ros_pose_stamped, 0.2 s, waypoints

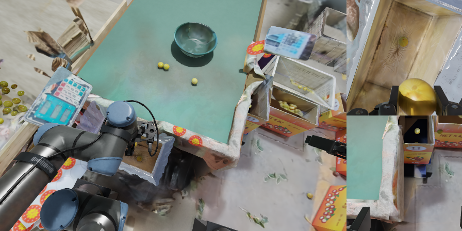R 377 -367 826, 49 1 -87, -3 -100 -2, 87. L 280 190 513, -4 1 -100, -95 -31 3, 36. Camera 146 36 1240, 40 3 -91, 28 -95 9
right_pose: {position: {x: 0.3771, y: -0.3673, z: 0.8263}, orientation: {x: -0.967, y: 0.016, z: -0.254, w: 0.007}}
right_gripper: {position: 0.0874}
left_pose: {position: {x: 0.2795, y: 0.1904, z: 0.5126}, orientation: {x: 0.808, y: -0.589, z: -0.019, w: 0.007}}
left_gripper: {position: 0.0362}

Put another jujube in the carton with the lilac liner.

right_gripper: {position: 0.0875}
left_pose: {position: {x: 0.2853, y: 0.1915, z: 0.4940}, orientation: {x: 0.808, y: -0.589, z: -0.024, w: 0.011}}
left_gripper: {position: 0.0001}
